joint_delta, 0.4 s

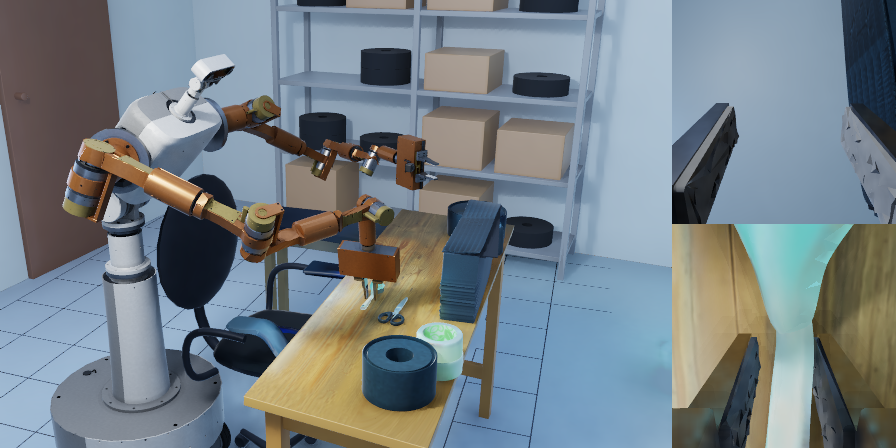R joints 19 79 31 -55 65 86 -37, 565 -3 35, 0 21 -98, 100 0 0, 17. L joints 23 34 -60 -103 -3 11 32, 643 361 291, 81 -59 -2, -2 1 -100, 36. Camera 1075 -1678 875, -32 88 -34, 94 34 0

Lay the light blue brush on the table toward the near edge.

R490503499512496487489483 L500500500500500500500499
